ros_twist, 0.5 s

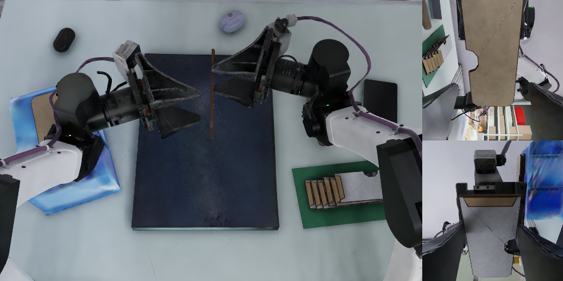R 402 -5 215, 27 96 -1, -3 0 -100, 62. L 345 43 217, 36 -93 -2, 2 -1 100, 84. Camera -4 2 880, 39 1 -92, 2 -100 0

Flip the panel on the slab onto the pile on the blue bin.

right_twist: {linear: {x: 0.000, y: 0.000, z: 0.000}, angular: {x: 0.00, y: 0.01, z: 0.00}}
right_gripper: {position: 0.050}
left_twist: {linear: {x: 0.000, y: 0.000, z: 0.000}, angular: {x: 0.00, y: 0.00, z: 0.00}}
left_gripper: {position: 0.084}
